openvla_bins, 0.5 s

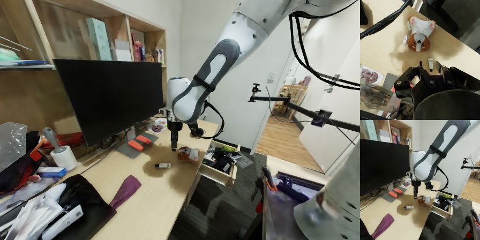R -32 137 615, -6 88 48, 3 48 -88, 48. Camera 520, 4 -89 -45

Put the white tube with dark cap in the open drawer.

96 148 118 126 117 120 138
